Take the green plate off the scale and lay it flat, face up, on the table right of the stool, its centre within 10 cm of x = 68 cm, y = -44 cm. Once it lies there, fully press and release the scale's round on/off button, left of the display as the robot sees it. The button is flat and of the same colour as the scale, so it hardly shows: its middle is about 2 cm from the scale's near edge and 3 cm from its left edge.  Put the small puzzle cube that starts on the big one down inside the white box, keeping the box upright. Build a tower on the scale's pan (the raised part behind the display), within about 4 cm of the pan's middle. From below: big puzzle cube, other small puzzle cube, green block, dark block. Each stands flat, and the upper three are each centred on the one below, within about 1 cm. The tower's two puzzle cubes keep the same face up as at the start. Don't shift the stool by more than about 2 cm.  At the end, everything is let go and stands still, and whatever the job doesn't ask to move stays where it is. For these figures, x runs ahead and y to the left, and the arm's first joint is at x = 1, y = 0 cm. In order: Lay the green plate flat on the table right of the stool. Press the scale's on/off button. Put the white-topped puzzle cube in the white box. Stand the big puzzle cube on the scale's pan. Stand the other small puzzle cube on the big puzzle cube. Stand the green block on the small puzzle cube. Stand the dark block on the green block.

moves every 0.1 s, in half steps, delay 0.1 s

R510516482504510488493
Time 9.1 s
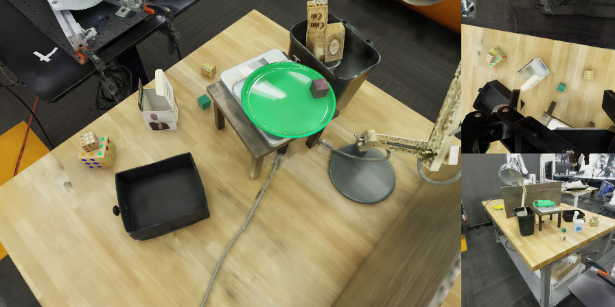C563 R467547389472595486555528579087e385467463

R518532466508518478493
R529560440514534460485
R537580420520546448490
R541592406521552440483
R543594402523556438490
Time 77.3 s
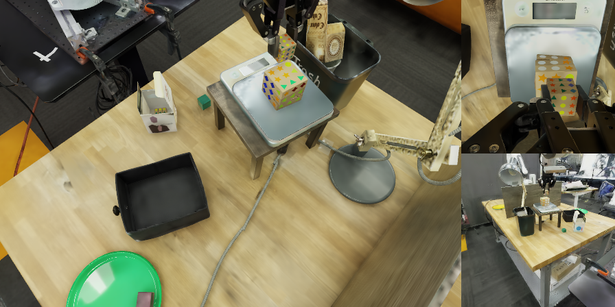C563 R521584345510598484586500551030e427479428

R520516468
R516518472
R514520474
R512522476
R512518482
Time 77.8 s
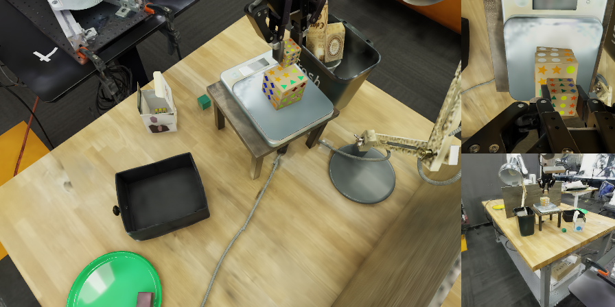C563 R523585342510598483585500553030e429481427

R510512490
R506504498
R504496502
R500492504
R496494504
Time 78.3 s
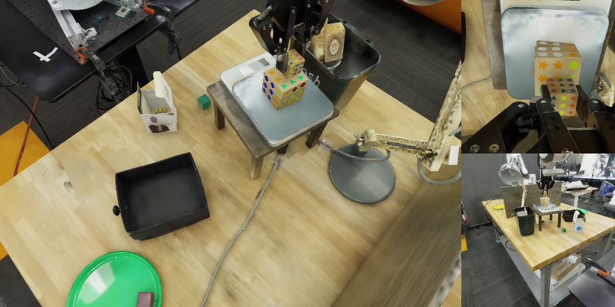C563 R524586341511598483585500553030e430482425

R494496504
R494498504
R494498504
R494498504
R494498504
R494498504
R494498504
R492498504
R492500504
R492500504
R494502504
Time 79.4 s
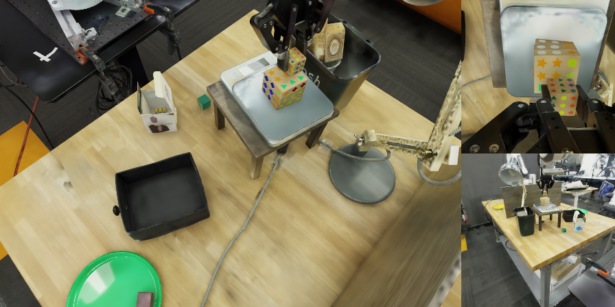C563 R524586341511598483585500553030e430482425

R496500504
hold
hold
hold
hold
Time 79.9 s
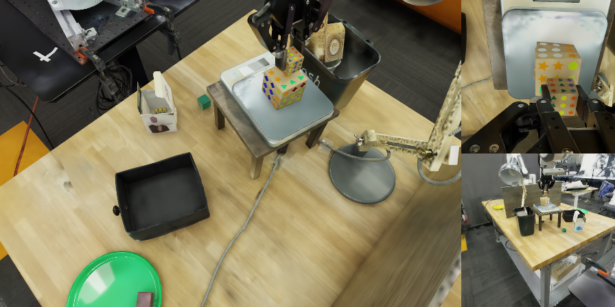C563 R523586341511598483585500553030e430482426

hold
R502510498
R504518498
R506522496
R508524494
R510524494
R510524494
R508520496
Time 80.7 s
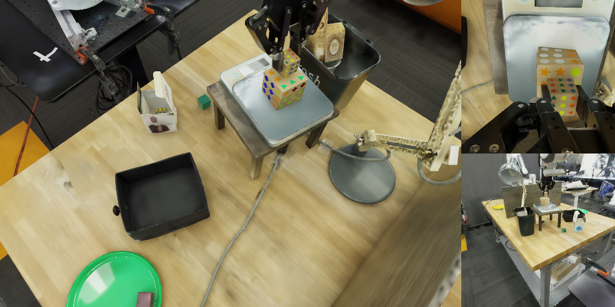C563 R522588342510598484585500553030e430482426

R508518496
R510518494
R512516494
R512514492
R514512492
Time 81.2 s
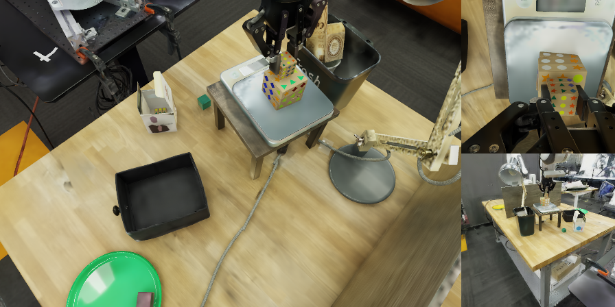C563 R522590343510598484585500553030e430482426

R514510492
R514510492
R514510492
R512510492
R510508494
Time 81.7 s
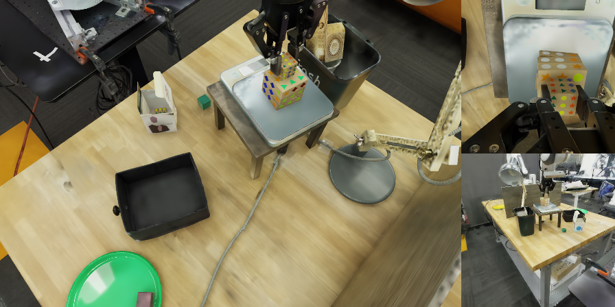C563 R522590342511598483585500553030e430482425

R508506496
R506502498
R504502498
R504502498
R504502498
R504502498
R504502498
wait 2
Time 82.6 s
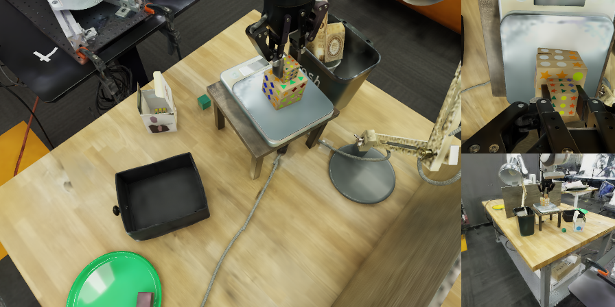C563 R523591341511598483585500553030e431482425

hold
hold
hold
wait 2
R498502502500502502522
R498500502500502502522
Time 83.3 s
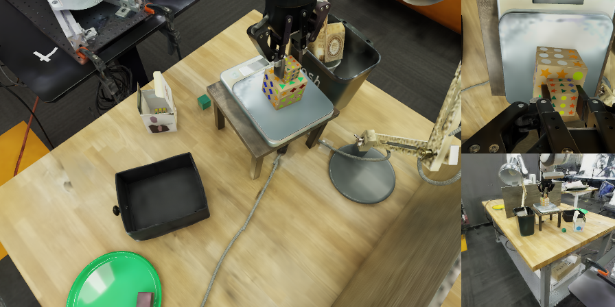C563 R524591341511598483585499553034e431483425

R498500502500500502522
R498496500500500502513
R490474516
R480456532
R453450560
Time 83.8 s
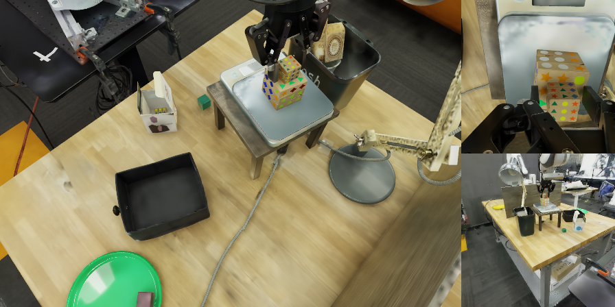C563 R524591343511598483585499552051e429481426

R423446583500498504500
R381476595504496508500
R349504599506494510500
R331532598508494510500
R325548594508492510500
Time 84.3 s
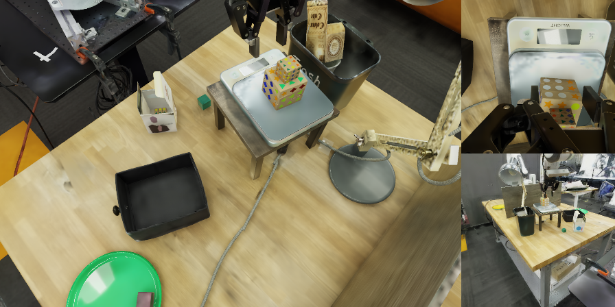C563 R510590355506599488585501552051e422476431

R335564588508490508500
R343574582506488508500
R379598561508488508500
R410620545508488508500
R446638523506488504500
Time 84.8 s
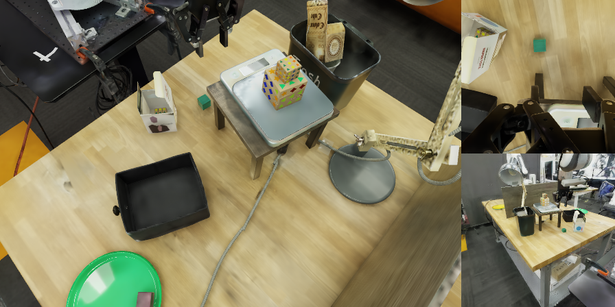C563 R485609368498600496583504555051e417474433

R472652508504490502500
R486648498502494500500
R492636496
R498602494
R502572492500496496500
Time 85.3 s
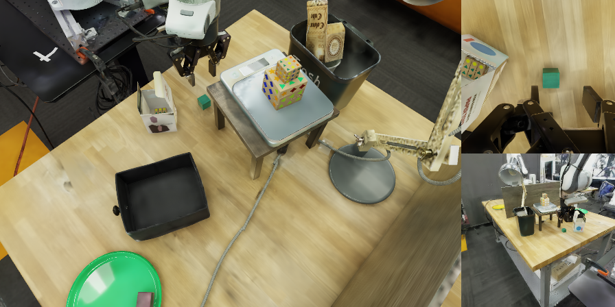C563 R482633370495600497582505557051e427480426

R506534490500496494500
R506510490500496494500
R504496490500496494500
R504490492498494494500
R502490494498494496500
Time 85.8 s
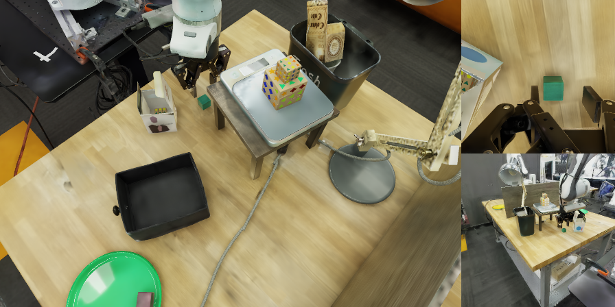C563 R482638369496600497582505557051e432484423

R500492496500496496500
R498492498
R498492500
R498492500
R498494504
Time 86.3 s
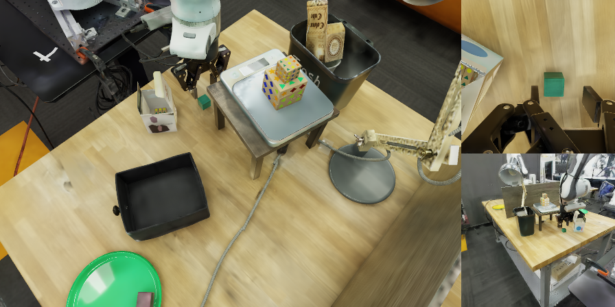C563 R483638368497600497581504558051e431484422

R498494504
R498496506
R496496506
R494498506
R494500504
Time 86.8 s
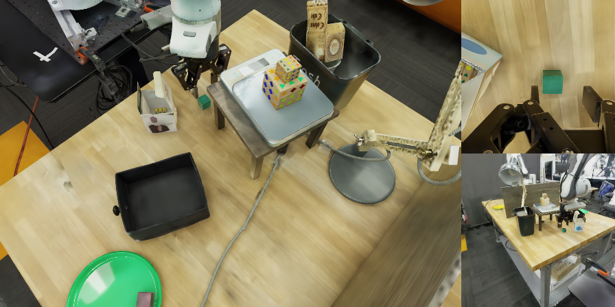C563 R483637368498600497581503558051e431484422

R496500504
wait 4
R502514496500498500500
R504528494
R506544494500496498500
R506558492502496496500
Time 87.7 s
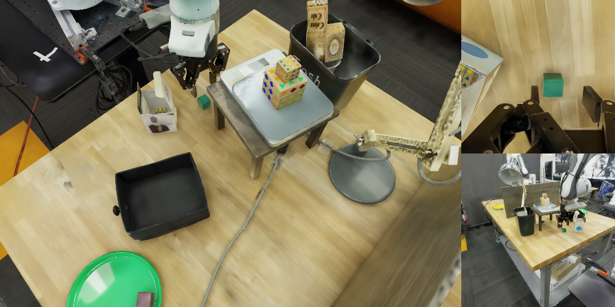C563 R482638369498600498581503559051e431484422

R504562492
R502560490
R504544488
R510530488
R514520488
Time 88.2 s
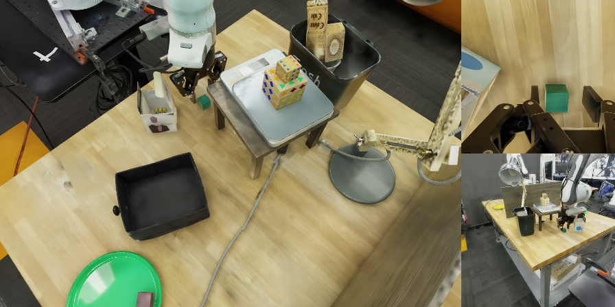C563 R481645370499600499580502560051e433487419

R516516488
R514516488
R512516488
R506514490
R504510494
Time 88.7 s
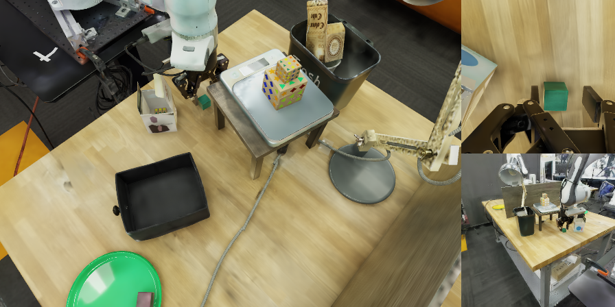C563 R483647368499600498580501560051e434489417

R502506498500498500460
R500500500500498498460
R500498502500500498460
R498496502500500500463
R496496502500500500473
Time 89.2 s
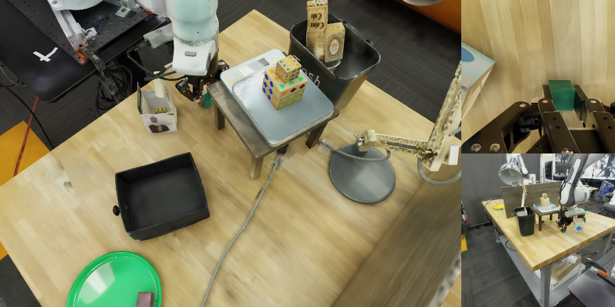C563 R483647368500600498580501560026e435490416

R496496504500500500474
R496496504500500500474
R496496504500500500474
R496496504
R496496504
R496496504
R496496504
R496496504
R498496504
R498496502
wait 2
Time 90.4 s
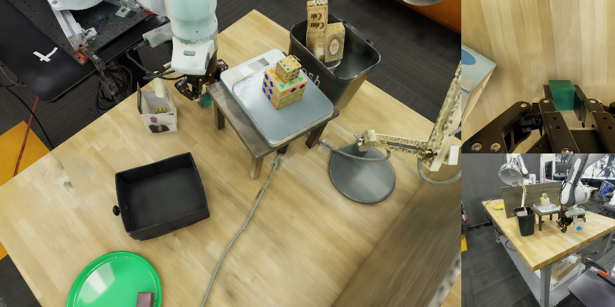C563 R483647368500600498580501560026e435489417

hold
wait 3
R500474500
R502446500
R502398506
R500360514502502502490
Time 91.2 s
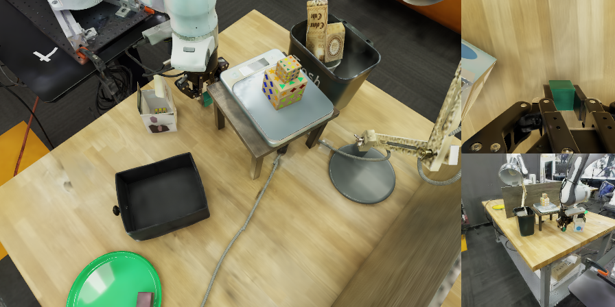C563 R484640367502600498580500560026e429484421

R500328524
R498312530502506504490
R508308526500508504490
R516310518500510504490
R532322498498510506490
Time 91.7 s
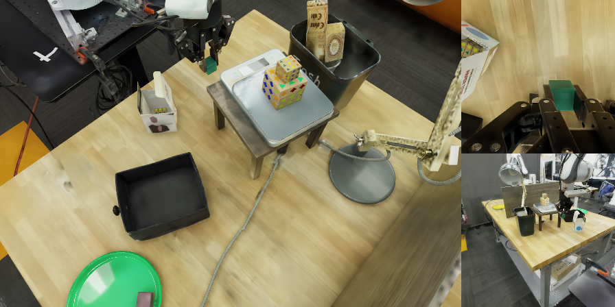C563 R488607371503600500581498559026e416473433

R550332480498510506490
R572344455498510506490
R589356441498510508490
R601368429498510508490
R611376421500510508490
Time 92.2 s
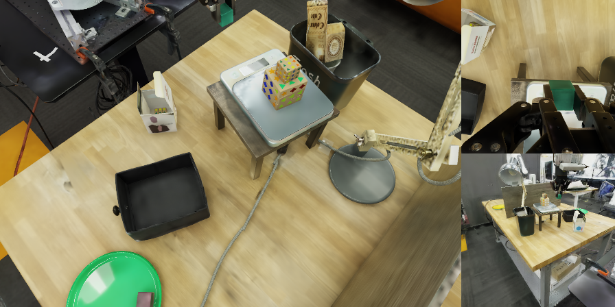C563 R499579367505600499582497557026e410470438

R619422403500510510490
R625468387500510510490
R613534383500510510490
R597580383502508510490
R571590401502508510490
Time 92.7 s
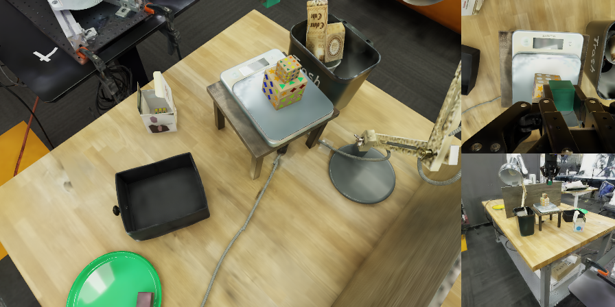C563 R516568352504600498583497555026e420476430

R553578417502506510490
R539546444502506506490
R528522462500504504490
R518508476
R512504484
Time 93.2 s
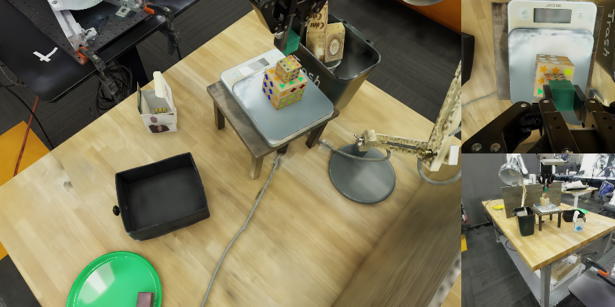C563 R522577344503600498584499554026e430484422

R508506488
R508508490502502506490
R508510488
R508508488
R506506492
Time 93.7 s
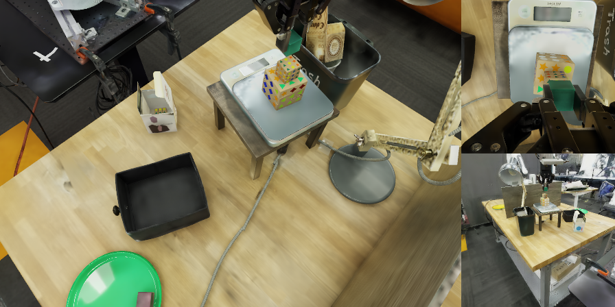C563 R523578342501600499584500553026e432485421

R504502496
hold
R500494502
R498494504
R498496504
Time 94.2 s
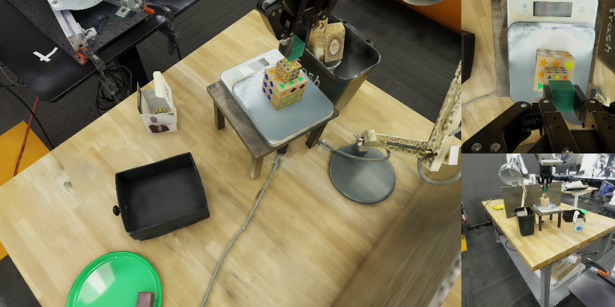C563 R523578342501600499585500553026e433486420

R496498504
R496500502
R494500502
R494500502
R494500502
R494500502
R494500502
R494500502
R496500502
R496500504
R496498504
R498498502
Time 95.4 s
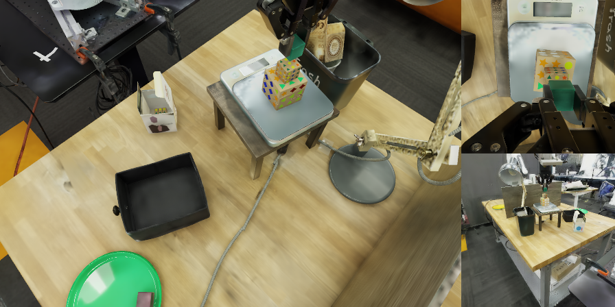C563 R523578342500600499585500553026e433486420

hold
hold
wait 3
R506510496
R508516494
R512522492
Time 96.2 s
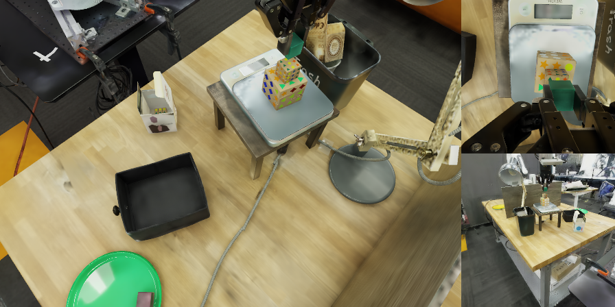C563 R523578342500600499585501553026e433486420

R514524490
R514524490
R512524490
R510522492
R508518494
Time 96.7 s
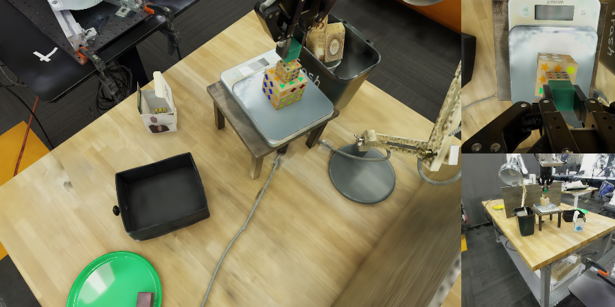C563 R522581342499600499585501553026e433486420

R508516494
R508516494
R510514494
R510512494
R510508494
